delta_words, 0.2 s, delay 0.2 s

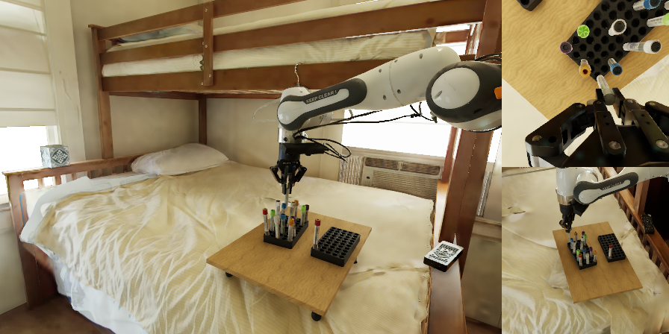R 135 284 912, -1 100 -1, -96 -1 -28, 16. Camera 617, 1 22 98, 100 -3 0

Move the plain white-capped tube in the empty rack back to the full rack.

R right 1 down 13 away 3 tipright 1 close 16
